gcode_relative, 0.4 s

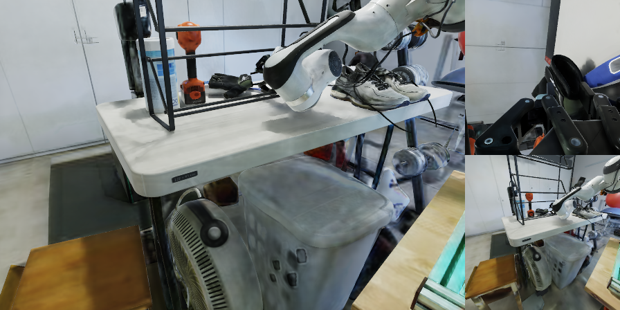R 772 -113 67, 96 -12 -25, -26 -6 -96, 36. Camera 57 636 255, 67 -60 -44, -67 -74 -1

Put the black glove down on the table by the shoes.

G91 G1 X-3.1 Y-7.2 Z2.4 A-2.1 B1.1 C-1.9 S28.4
